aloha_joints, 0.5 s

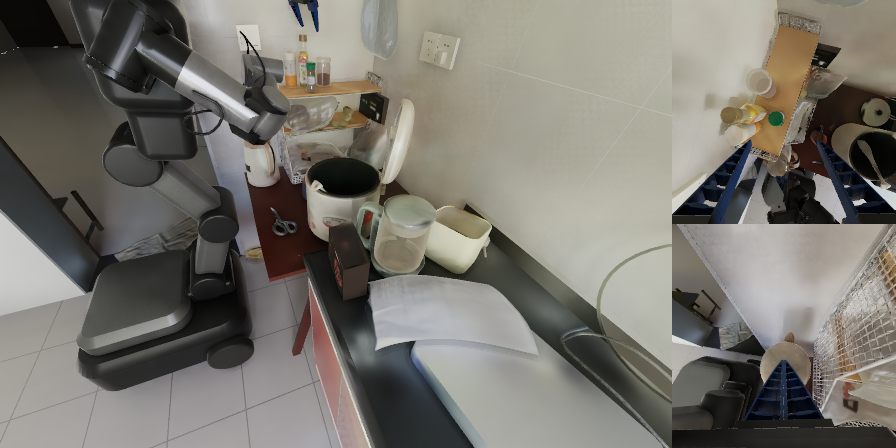R joints -59 -19 58 -105 115 -63 75, 230 210 304, -13 69 -71, 98 18 -1, 0. L joints 25 166 38 -71 -42 -75 -130, 486 243 591, 32 18 -93, 32 -94 -8, 89. Camera 134 -930 695, 29 69 -66, 93 -36 2
[0.442, 2.898, 0.666, -1.234, -0.739, -1.305, -2.270, 0.88, -1.037, -0.337, 1.009, -1.841, 2.007, -1.099, 1.310, 0.00]

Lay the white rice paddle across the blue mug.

[0.442, 2.898, 0.666, -1.234, -0.739, -1.305, -2.270, 0.89, -1.064, -0.355, 1.011, -1.855, 1.989, -1.092, 1.322, 0.00]
